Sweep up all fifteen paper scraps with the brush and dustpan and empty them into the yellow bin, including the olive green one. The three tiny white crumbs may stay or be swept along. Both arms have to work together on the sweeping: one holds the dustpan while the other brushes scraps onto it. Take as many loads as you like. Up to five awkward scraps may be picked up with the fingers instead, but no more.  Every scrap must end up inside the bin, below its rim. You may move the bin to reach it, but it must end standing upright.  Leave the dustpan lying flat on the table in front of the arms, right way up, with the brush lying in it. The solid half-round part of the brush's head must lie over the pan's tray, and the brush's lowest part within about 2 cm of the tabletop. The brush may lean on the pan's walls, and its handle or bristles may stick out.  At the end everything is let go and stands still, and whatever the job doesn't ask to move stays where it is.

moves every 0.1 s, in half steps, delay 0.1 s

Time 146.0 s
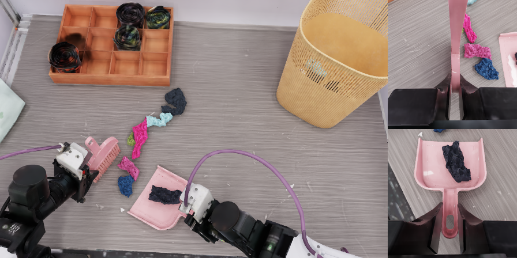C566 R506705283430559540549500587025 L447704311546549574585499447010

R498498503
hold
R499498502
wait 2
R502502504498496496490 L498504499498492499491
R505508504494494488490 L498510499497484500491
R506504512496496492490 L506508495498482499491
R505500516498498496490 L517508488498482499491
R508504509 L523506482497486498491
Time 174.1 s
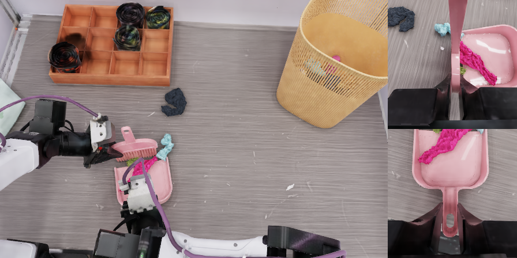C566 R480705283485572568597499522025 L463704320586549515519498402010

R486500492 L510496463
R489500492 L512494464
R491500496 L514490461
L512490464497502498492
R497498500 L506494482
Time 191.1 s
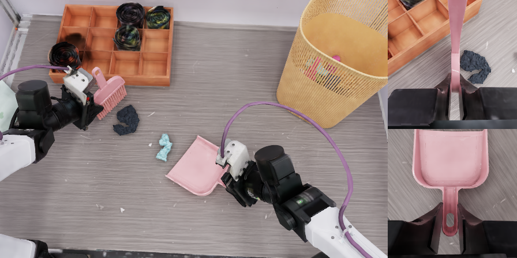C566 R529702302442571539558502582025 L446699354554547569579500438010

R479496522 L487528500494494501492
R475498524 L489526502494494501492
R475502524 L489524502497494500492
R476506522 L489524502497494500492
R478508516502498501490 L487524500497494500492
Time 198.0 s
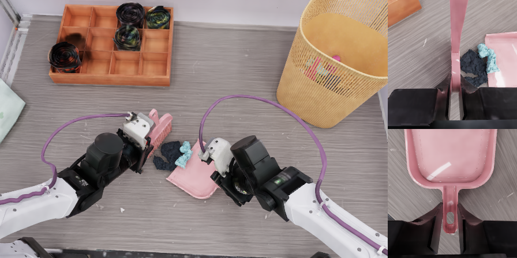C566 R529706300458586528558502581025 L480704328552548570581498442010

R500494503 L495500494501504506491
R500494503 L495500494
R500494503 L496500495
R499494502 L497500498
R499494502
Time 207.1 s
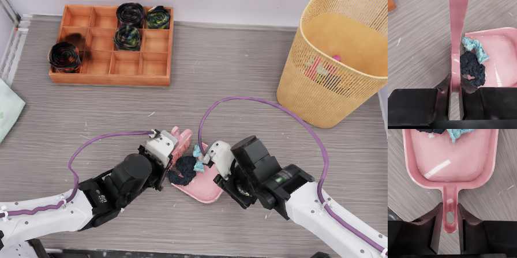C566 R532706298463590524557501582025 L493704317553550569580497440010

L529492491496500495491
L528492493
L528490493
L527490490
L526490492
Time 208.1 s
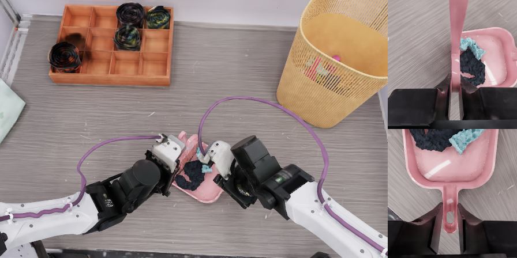C566 R532706298463590524557501582025 L498703314555550567579494439010

L516488502
L516488502
L516488502
L516488502
L516488502
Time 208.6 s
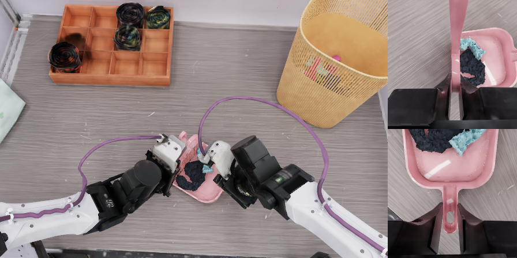C566 R532706298463590524557501582025 L498703314555550567579494439010

L510490503
L503494502
L500496503
hold
hold
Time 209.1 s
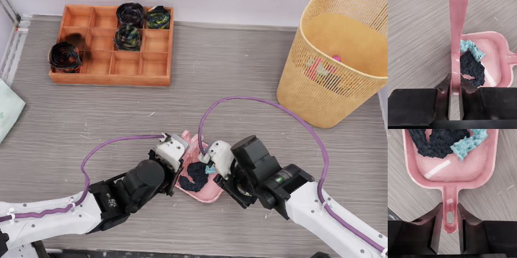C566 R532706298463590525557501582025 L500702314555549567579493440010

hold
L497502500500502500491
L494506498499506502491
L479506502496508505492
L464506505494508508491
R486490505509496514490 L450490510493506510492
R473480513517492528490 L443470513493504510492
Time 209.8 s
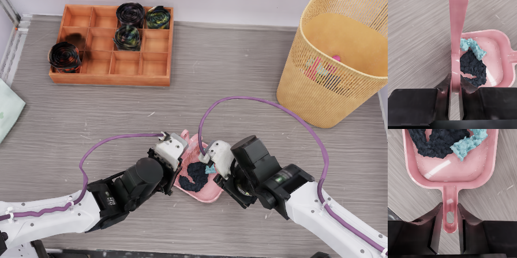C566 R532705298463590525557501582025 L498703315555551566579493439010

R486480499523494539490 L456448509495506504492
R505488479522496544490 L473434510496506499492
R531476468513506530490 L490440507496508492492
R540454473505516514490 L499452502496510489492
R537414500505526506490 L500476493491512488492
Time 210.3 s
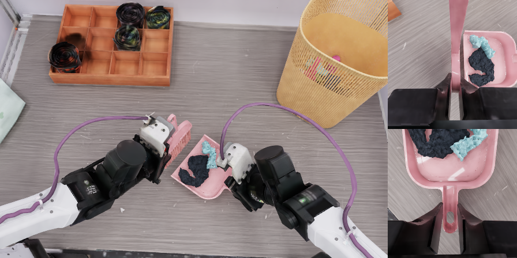C566 R534701299448577537560501580025 L493692318555551566580491440010

R542392514504536501490 L502486487487514488492
R545366533510542503490 L506484482483516482492
R547358537513546502490 L508478479479518477492
R549362531513546502490 L509474474477520471492
R550366527513546502490 L510476470472524467492
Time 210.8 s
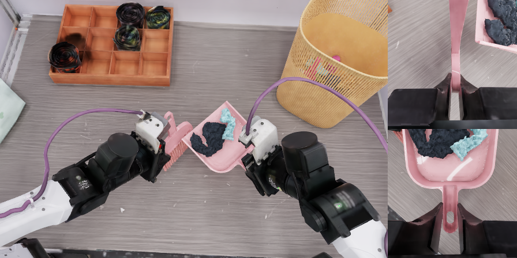C566 R539675306453569556574496567025 L493691316562553558576481437010

R553368527512546504490 L507480463467526463492
R557368530512548504490 L504484458461528461492
R564374538509552504490 L499486452460530460492
R568382543506554505490 L497486448460532460492
R579394554504560508490 L492486444460532460492
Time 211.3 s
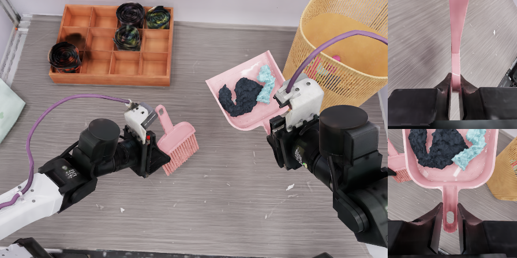C566 R546645314467557575589493545025 L492687314576549543564455438010

R589404561500566510490 L492482444461532459492
R604424572496572512490 L489480447463532460492
R613440576492576514490 L488482449464532461492
R622466581488580516490 L487488450466530465492
R628482580487582518490 L486494452467528468492
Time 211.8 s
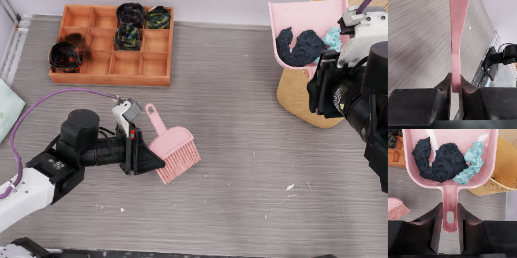C566 R563624329495552585600499506025 L490684310589539525546431444010

R622500583487580525490 L485496454470526473492
R617512587489578529490 L484494458473524475492
R581520572493568547490 L483496462477522478492
R546526556500558564490 L482500464479518482492
R504524525502548584490 L482504467482516484492
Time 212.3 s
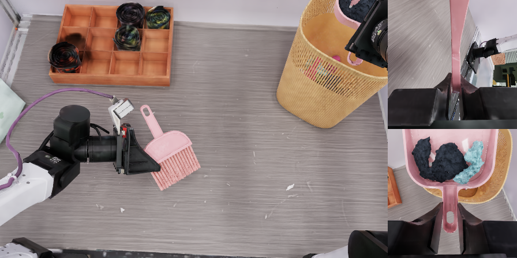C566 R583623349523559578591516461025 L488683307595530512532418452010

R475514507508542600490 L483506470484514488492
R460506503505536608490 L486508475487512490492
R454504505500534614490 L487512478490508493492
R456502509491530616490 L488510479492508494491
R459502515486528616490 L488510479494508495492
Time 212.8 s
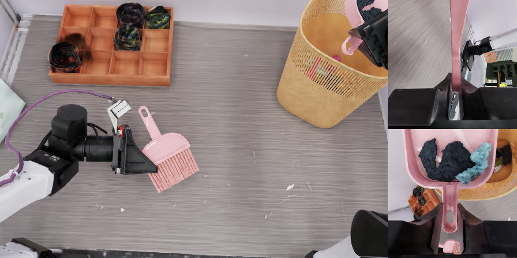C566 R583625352508565575556560442025 L487683306596527509528414456010

R465498517483524614490 L488508479494508495492
R469494515480522615490 L490508480494508495492
R479488515480518605490 L490508480494508495491
R489482514480514597490 L490508480494508495492
R496484512484510578490 L491508481495506496492
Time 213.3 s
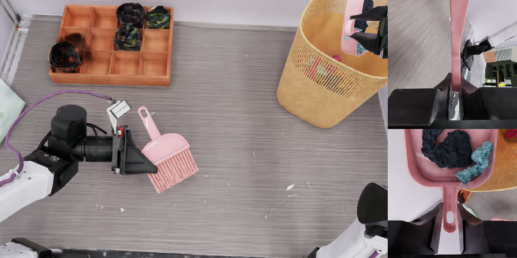C566 R583624357480566572501574432025 L486683306596526508527414457010

R501488508486506562490 L495504484497506498492
R500498503490504540490 L498500489
R503498502495502524490 L500496497
R498504499495500514490
R495504496496498509490
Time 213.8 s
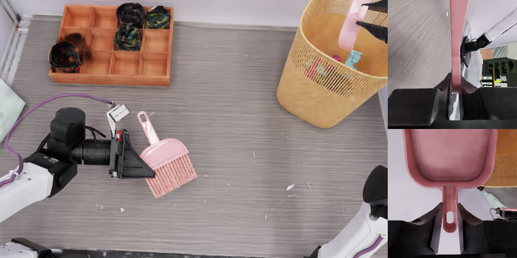C566 R586623360467562572477568431025 L486684304597525504525412459010

R494506498497498508490
R492506497497496508490
R494506495497496508490
R494506495497496508490
R495506496495498506490
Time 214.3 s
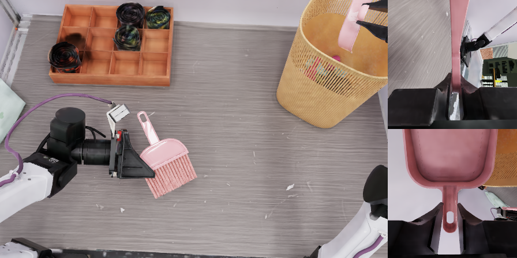C566 R586622361466561572477568431025 L486684304597525504524412458010

R497508498495498504490
R497510498495500504490
R498506499
hold
R500498497
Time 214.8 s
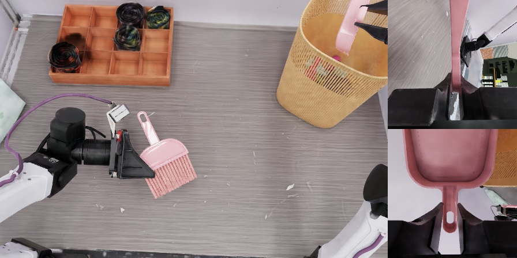C566 R585624360464562570475566429025 L486684304597525504524412458010

R500498497
R500498497
R500496497
R500496497
R500496497
R500496497
R500496497
R500496497
R500496497
R500496497
R498494499
R498494499
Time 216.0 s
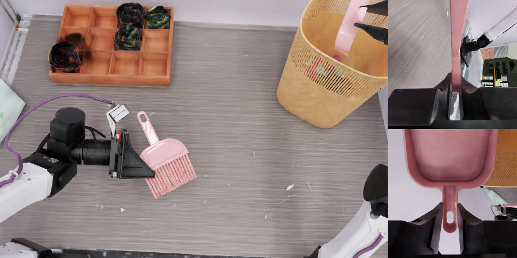C566 R585624361464562570475566429025 L486684304597525505525413458010

R500492497
R500492497
R500494497
R508498499505498479490
R519504501510498463490
R523510499513494435490
R527516497516492415490
R523516492516486395490
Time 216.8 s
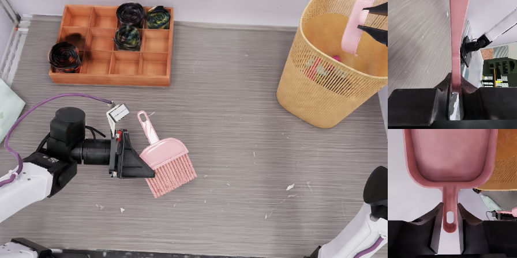C566 R587624359472565571485570430025 L486684304597525505525413458010

R521516488514482384490
R528510486512478380490
R537508487508478379490
R540502490505474382490
R540500493501472384490
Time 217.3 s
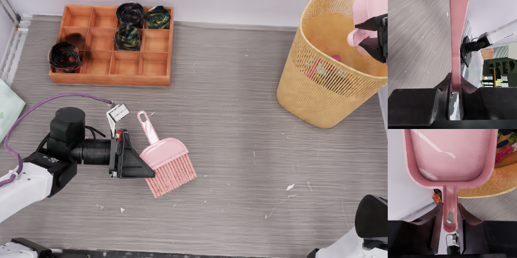C566 R585625353501567574537568437025 L486684304597525505525413458010

R503486490506462398490
R468472483512452410490
R416458465522438424490
R384448451528430431490
R364462444528426439490
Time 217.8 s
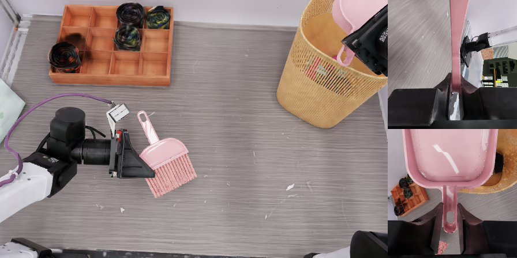C566 R576622345508560579582541460025 L486684304597525505525413458010

R358478447527426443490
R361522456521428448490
R363560463513432452490
R380602471504438458490
R392622477499442462490
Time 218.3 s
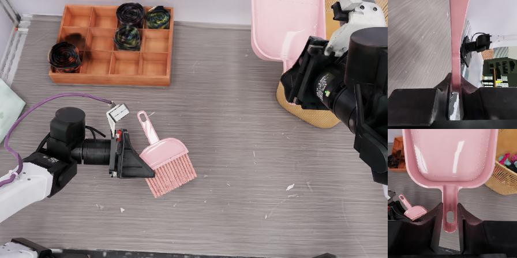C566 R546624327478553582597519514025 L486684304597525505525413458010

R418642486492452467490
R430652490490456470490
R439658495486462475490
R444662496485464476490
R447662498485464479490
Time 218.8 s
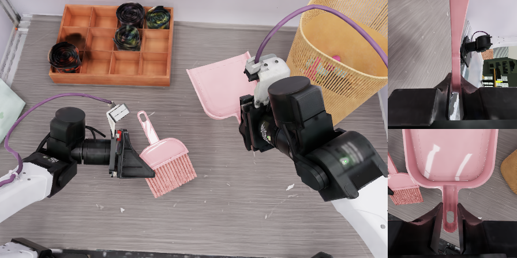C566 R532654318467569564591505541025 L486684304597525505525413458010

R446666499485464479490
R446674499485466479490
R448676496485468479490
R460654497490474483490
R470632500494482488490
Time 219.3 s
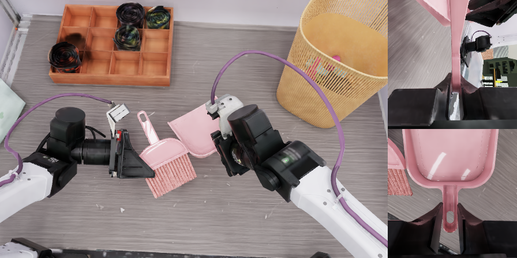C566 R526686313466582546582502557025 L486684304597525505525413458010

R480602503499488492490
R489584504502494494490
R494564505502496494490
R498554503500496493490
R500548500499496492490
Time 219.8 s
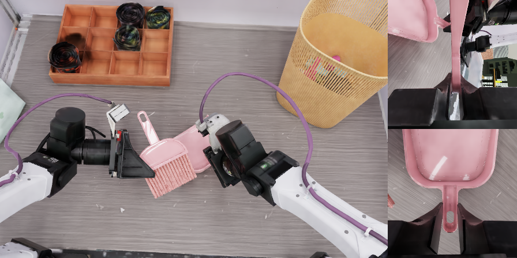C566 R524701311467585541580502560025 L486684304597525505525412459010

R504548495497496490490
R504542495497496490490
R504536498497496490490
R503530500499496492490
R502528501499496492490
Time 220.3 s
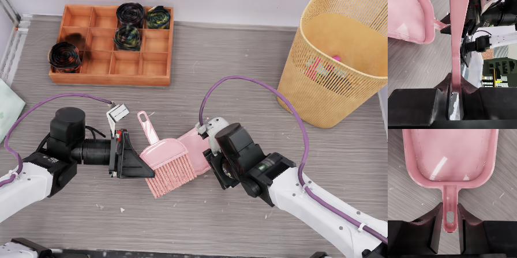C566 R524704310467586540580502560025 L486684304597525505525413458010

R503528500499496492490
R501530498499496492490
R501526498498496493490
R501516498
R503504502
hold
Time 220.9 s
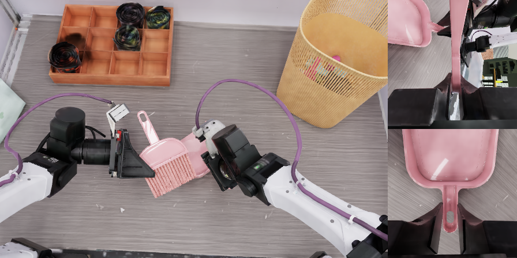C566 R524708310468587538578501562025 L486684304597525505525413458010

hold
hold
R502500501501502498524
R502500501501502498524
R502500501500502500523
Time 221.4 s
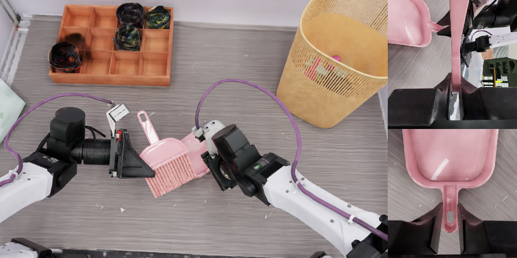C566 R524708310469587538578501563035 L486684304597525505525413458010

hold
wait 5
R513492482494500495500
R524484468487500490500
R528456466487502490500
R524422471490506493500
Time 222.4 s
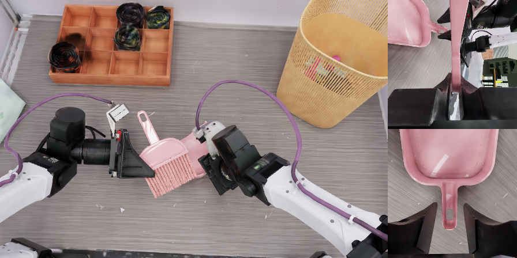C566 R526708308471589535578500562048 L486684304597525505525413458010

R494380508511514506500
R467358538526520512500
R423354553542526524500
R389356559552530531500
R370360551554528535500
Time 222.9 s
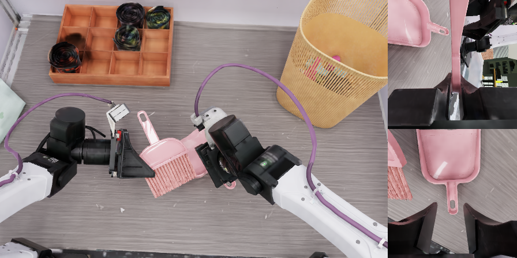C566 R521690311470584546582498558048 L486684304597525505525413458010

R363354550557528537500
R367360548553526537500
R373372543548526536500
R393398537537520530500
R405416534531514525500
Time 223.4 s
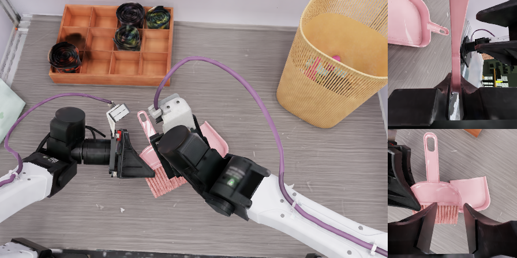C566 R495670314461561569586497551048 L486684304597525505525413458010

R436448532520508517500
R459470529510504510500
R479478522507504508500
R485474516507504508500
R488468516507504508500
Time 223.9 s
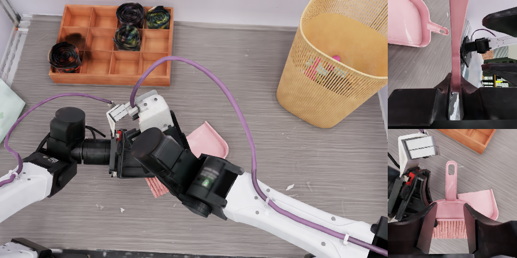C566 R486668317460555573587497550048 L486684304597525505525413458010

R488466516508504509500
R491466516507504508500
R491468516507504508500
R492472514507504508500
R496482509504502505500
R498494506
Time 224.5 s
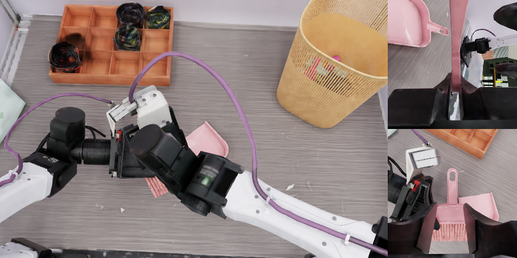C566 R484664318459552575587499549048 L486684304597525505525413458010

hold
hold
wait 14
R493504510502498501500
R483506520500496503500
R476510532
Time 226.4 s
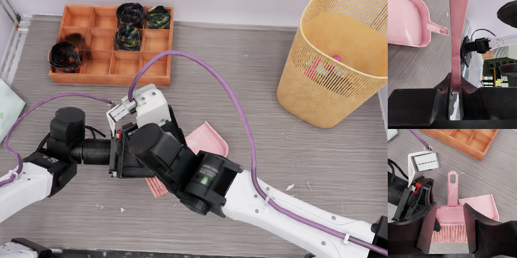C566 R483664319459552575587499549048 L486684304597525505525413458010

R472510541
R471508546505498504500
R473506547505498504500
R479504542505498504500
R484502535503500502500
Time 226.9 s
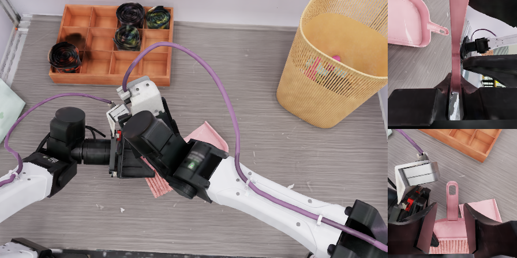C566 R480669326460554574588499548048 L486684304597525505525413458010

R489496524
R489490514505498504500
R492488507505496504500
R494488505505496504500
R494488505505498504460
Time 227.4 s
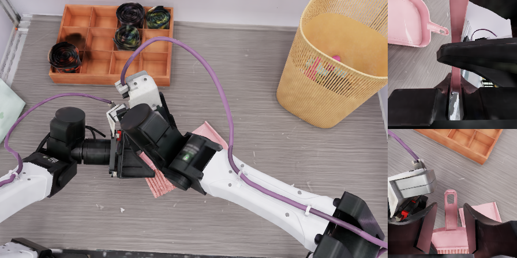C566 R479671329460554574588499548048 L486684304597525505525413458010

R495488506505498504460
R496490505505498504463
R496492502503498502480
R496492502503498502480
R496492502502500504480
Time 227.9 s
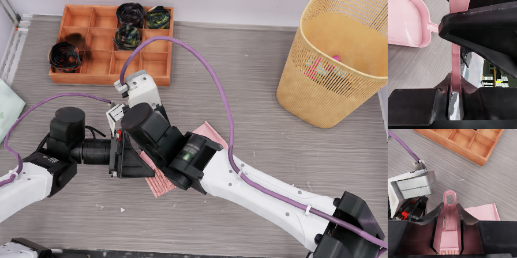C566 R479670329460553575587498548021 L486684304597525505525413458010

R496492502
R497494500
R497494500
R497494500
R497494500
R497494500
R497494500
R497494500
R497494500
R497496500
R499496502
R499496502
R499496502
R497496500
R498496499
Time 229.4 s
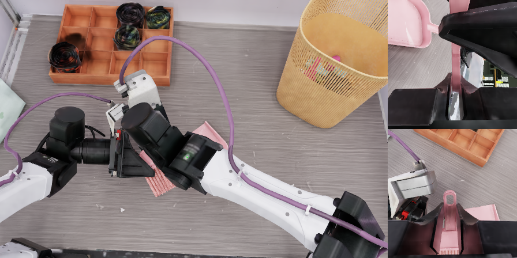C566 R479670329459553575587498549021 L485684304597525505525413458010

R500496500
R500496500
R500496500
R500496500
R500496500
R500496500
R500496500
hold
R500496500
hold
L500502497500500500522
L500502497500500500522
L500502497500500500520
R512512494498498489490
R516524492496496482490
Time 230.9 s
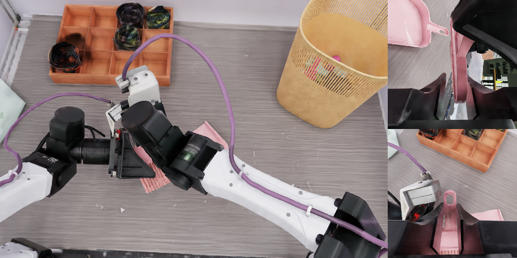C566 R476666331456547577588505547021 L485684304597525505525413458030

R517526490496496482490
R516526492496496482490
R516524492495496484490
R512520494495498486490
R508514496496498492490 L490506490497504500500
